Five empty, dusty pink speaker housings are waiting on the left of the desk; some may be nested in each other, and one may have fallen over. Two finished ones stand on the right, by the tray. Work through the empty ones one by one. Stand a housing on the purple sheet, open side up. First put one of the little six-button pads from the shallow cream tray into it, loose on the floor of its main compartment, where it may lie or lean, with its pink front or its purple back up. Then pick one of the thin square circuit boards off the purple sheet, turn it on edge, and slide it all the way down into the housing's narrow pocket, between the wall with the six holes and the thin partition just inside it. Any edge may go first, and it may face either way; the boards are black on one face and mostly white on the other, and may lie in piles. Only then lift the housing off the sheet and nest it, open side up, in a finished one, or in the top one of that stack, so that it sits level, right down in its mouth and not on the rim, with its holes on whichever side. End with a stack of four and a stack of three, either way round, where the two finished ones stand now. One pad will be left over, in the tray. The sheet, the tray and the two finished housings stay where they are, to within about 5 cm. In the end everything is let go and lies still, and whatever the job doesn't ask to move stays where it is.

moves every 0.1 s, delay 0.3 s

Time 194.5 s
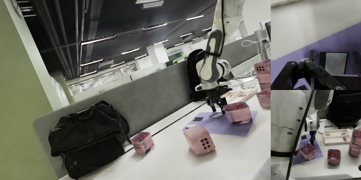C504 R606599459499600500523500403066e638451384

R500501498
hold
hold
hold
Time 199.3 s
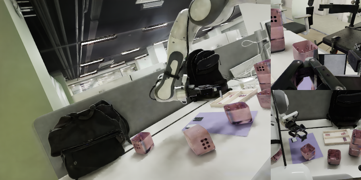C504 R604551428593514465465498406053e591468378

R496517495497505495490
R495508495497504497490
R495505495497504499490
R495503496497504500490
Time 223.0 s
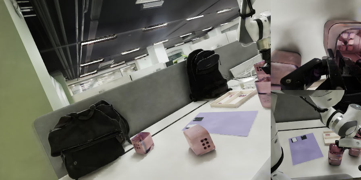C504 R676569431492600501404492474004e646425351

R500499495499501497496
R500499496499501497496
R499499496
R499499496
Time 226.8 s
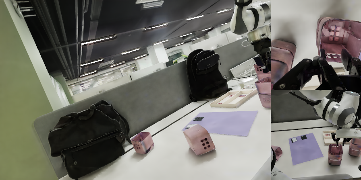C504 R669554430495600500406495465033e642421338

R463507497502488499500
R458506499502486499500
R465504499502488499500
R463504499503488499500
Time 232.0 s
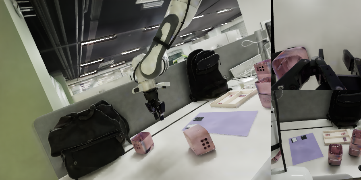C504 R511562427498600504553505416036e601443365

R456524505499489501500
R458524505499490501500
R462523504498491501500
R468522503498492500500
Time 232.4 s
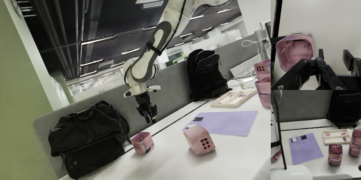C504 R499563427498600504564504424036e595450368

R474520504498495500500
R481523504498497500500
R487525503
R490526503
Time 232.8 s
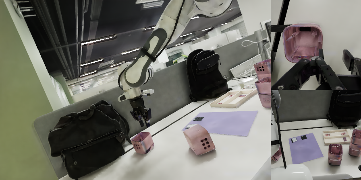C504 R490565427497600504571505430036e590457370

R492527502
R492527501
R492526501
R492524501
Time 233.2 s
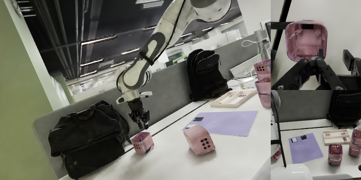C504 R488567428498600503573504431036e588460371

R492521502
R492519502
R492518502
R492517502
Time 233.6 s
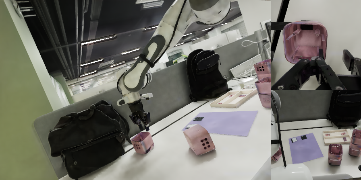C504 R488570427498600503573503431036e587462371

R492516502
R494512502
R496506502
R498501501
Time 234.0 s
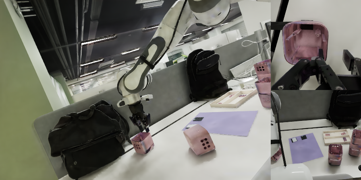C504 R487572428498600502573503431036e586463372

R500497500
R501495500
R502496499
R503497498
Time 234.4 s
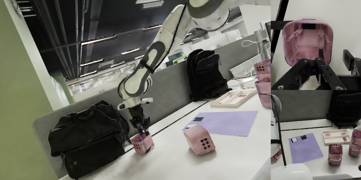C504 R485575428497600502573503431036e585467373

R504498498
R504498498
R504498498
R504498498
R504498498
R504499498
R504499498
R504500498
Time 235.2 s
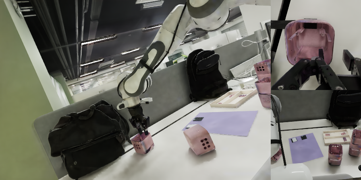C504 R485575429497600502573504431036e585467373

R503500499
R502500500
hold
hold
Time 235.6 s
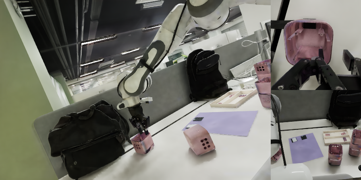C504 R485574428497600502573504432036e585466372

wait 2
R499506501
R498513502500501501500
R498520502
R496527502
R494530502
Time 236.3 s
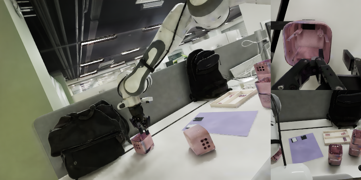C504 R486575428498600502573503432036e585466372

R492531502
R492525502
R492518502
R492511503502501502486
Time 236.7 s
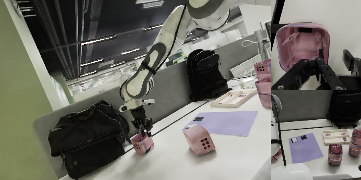C504 R488579428498600502573502431036e585467373

R492507503502501502486
R492506503502501502486
R492507502
R493507502
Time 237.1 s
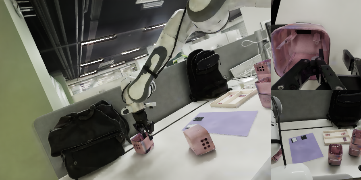C504 R488583428498600501573502431029e585469374

R494507501
R495506501
R496504502
R497501502
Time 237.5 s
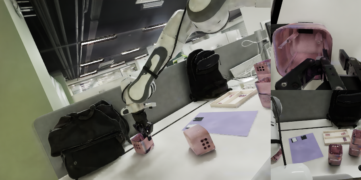C504 R487584428497600502573504431022e585469374

R498499503
R498498503
R498498502500500500478
R499499501500500500478
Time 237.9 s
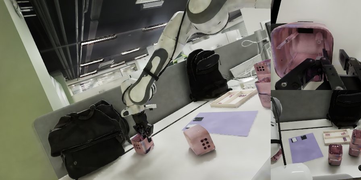C504 R486585428497600503572504431022e584470374

R499500500499500499478
R500501499499499499493
hold
hold
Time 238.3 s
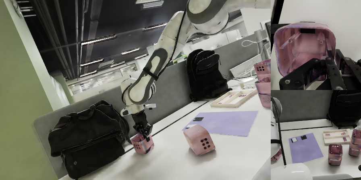C504 R486585428496600503572505431005e584470374

hold
hold
hold
hold
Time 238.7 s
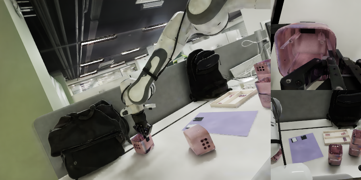C504 R486585429497600503572505431004e584471374

hold
R501493499
R501486499
R504469498500503500496
R506453499500505501496
R517451497500514501496
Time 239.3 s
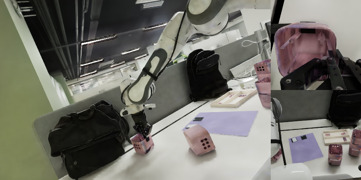C504 R486584429497600503572504431004e584471374

R529455495500522500496
R540465490499527500496
R547473486498529500496
R550477486499530500496
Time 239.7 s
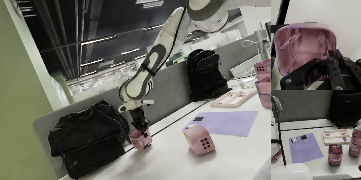C504 R486577430497600504569505427004e585467373

R550478488500531501496
R550477488500531501496
R549477488500531502496
R549476488501532502496
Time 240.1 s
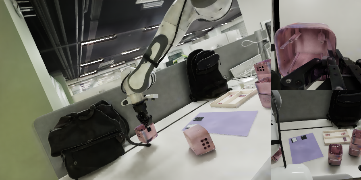C504 R494572429499600503548503412004e590458371

R549476488501532502496
R550476487501532501496
R549476487501532502496
R549476488501532502496
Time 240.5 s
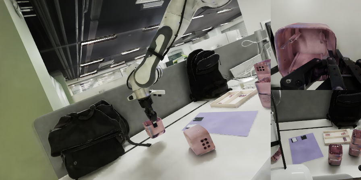C504 R504569427500600504521504402004e594450367

R549476489501532502496
R549476489501532502496
R549476489501532502496
R548476488501532503496
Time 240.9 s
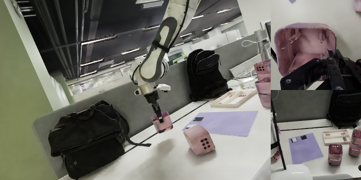C504 R515566426502600504493504400004e599442362

R548477488501532503496
R548477488502533503496
R548477488502533503496
R548477488502533503496
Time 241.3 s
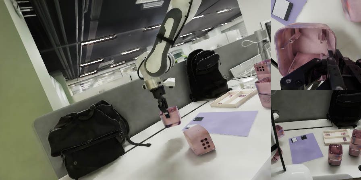C504 R525562424504600503465504406004e603436358

R547477488502532503496
R547477488502532503496
R547478487502533503496
R547478487501533503496
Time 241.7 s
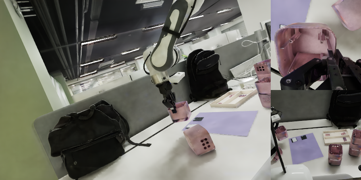C504 R536559423505600503440505420004e608431352

R547478487501533503496
R547478486501533503496
R547478486501533503496
R547478484501533503496
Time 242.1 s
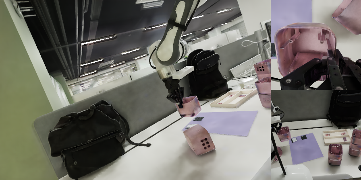C504 R546555422506600502420506441004e613427347

R547478484501533503496
R547478484501533503496
R547478484501533503496
R546479483501533503496
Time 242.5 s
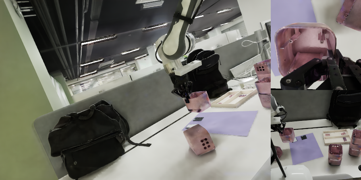C504 R557552421507600501406507466004e618424342

R546481483501533503496
R543492483501531503496
R540503483501529503496
R532517484501523503496
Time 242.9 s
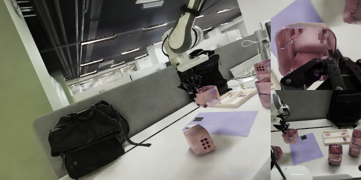C504 R568548420507600500400507494004e623422337

R524526487502518503496
R516532490502513504496
R511537493502510503496
R508540495501508503496
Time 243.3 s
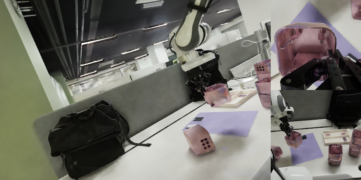C504 R577551418508600498402508517004e626421335

R507541497501507502496
R507541499501506502496
R508541500502506502496
R509538500502505501496
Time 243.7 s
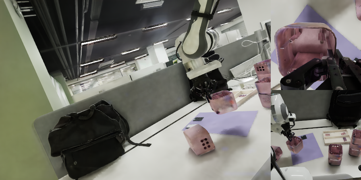C504 R579561415506600498403506522004e624422339

R510533500502505501496
R509525500502505501496
R509518501503505501496
R508513502503505501496
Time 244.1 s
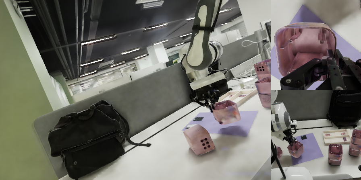C504 R578574415505600497403506523004e619426347

R509509502503504501496
R509507501503504501496
R508503502502504501496
R509502500502505501496
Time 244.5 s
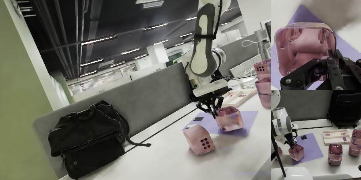C504 R579582415505600497403506523004e616429353

R509501500502505501496
R509501500503505501496
R510501499503505501496
R511501497503504501496
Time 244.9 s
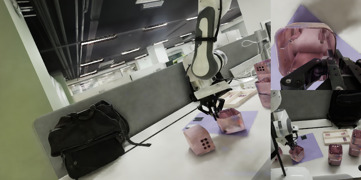C504 R579584414505600497403506523004e615430354

R512501495503504501496
R512501495503504501532
R512501495502504501532
R512501495502504501532
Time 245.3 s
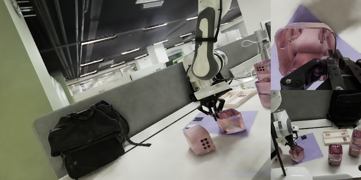C504 R579584414505600497403506523004e615430355

R511500496502504501521
R511498497503504501510
R511497497503504501500
R510497497502504501500
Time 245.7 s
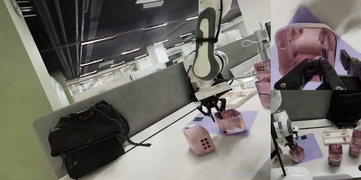C504 R579585414505600497403506523031e615430355

R507495496501503500500
R503494498
R501493499
R500493499
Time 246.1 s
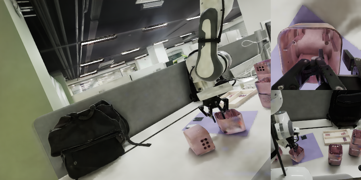C504 R581586413505600498404505526036e615430355

R500495499
R500498499
R500500499
hold
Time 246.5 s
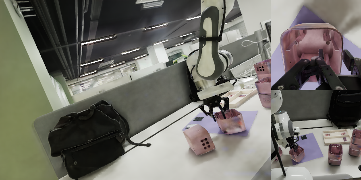C504 R582585413504600499404504527036e616429354

hold
hold
hold
hold
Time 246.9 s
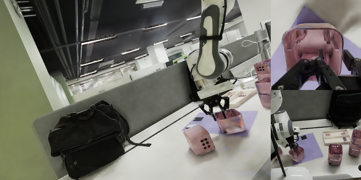C504 R582584413504600499404504527036e616429353

hold
R498501501
R498501501
R498501501
R499501501
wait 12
R499493500
R499485501
R499474500
R500464499
R511454507501497501500
R522448514501495502500
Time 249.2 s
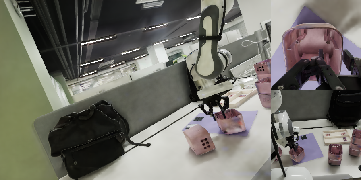C504 R582584413505600498404505527036e617428353

R533458522501492502510
R540472527500491503510
R543485528500491503510
R533494521499493503500
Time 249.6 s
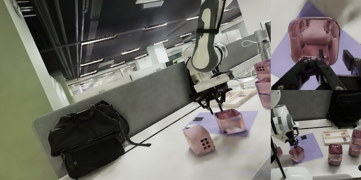C504 R584575417506600499403506524036e620426348

R530497522499493502500
R529499525499492502500
R532500529499491503500
R527502526499492503500
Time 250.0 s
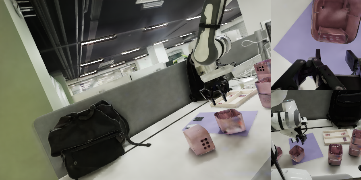C504 R596570425506600500402506517046e625424347

R529503527499492502500
R530503528499492502500
R533503531499491502500
R528502527499492503500
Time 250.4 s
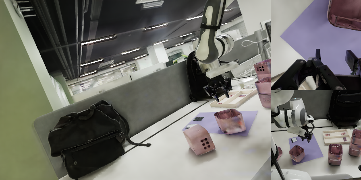C504 R604569432505600501401505509046e626425349

R529502528499492503500
R530502529499492503500
R533502532499491503500
R528502527499493502500
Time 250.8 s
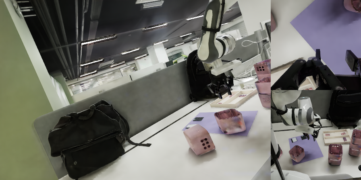C504 R614570440505600501400505501046e628427354

R529503528499492502500
R529503529499492503500
R532503532499490503500
R528502528499492503500
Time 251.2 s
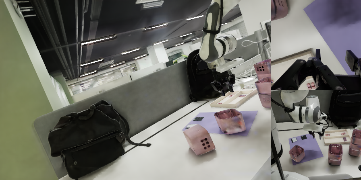C504 R623570448505600501400505493046e630429359

R529503529499492503500
R530503530499492503500
R532502533500491503500
R526502528500492504500
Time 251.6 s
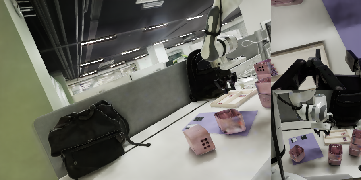C504 R632571456505600500401505485046e632432364

R527502529500492504500
R528503530500492504500
R531502534500491504500
R525502529500492504500
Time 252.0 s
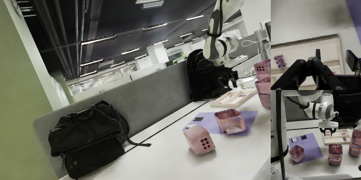C504 R641571464505600500403504477046e635436369

R526503531500492504500
R527503532500491504500
R530502535500490504500
R525502530500492504500
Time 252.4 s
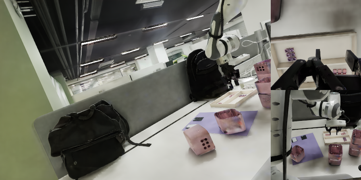C504 R651571472505600500405504470046e639440374

R526506532500492505500
R527509533501491505500
R530512536501490505500
R524510530501492505500
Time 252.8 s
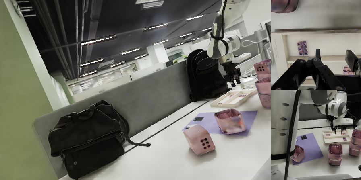C504 R660572480504600499407504462046e643445379

R519519526501494505500
R513524522501495504500
R509527519501495504500
R507525516501496504500
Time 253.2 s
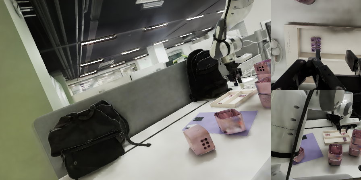C504 R669575487504600499410503456046e647452384

R507521515501496504500
R506514513502497504500
R504510511502497504500
R502508508502498504500
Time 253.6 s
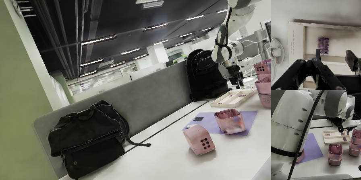C504 R672583491503600499412502453046e649459389

R501507507502498504500
R501507506502498504500
R501508507502498504500
R501508507502498504500
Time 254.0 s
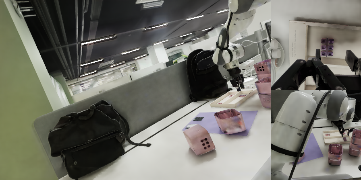C504 R673587492503600498412502452046e650463391

R501506507503499503500
R501504507503499503500
R501501507503499503500
R501499506503499503500
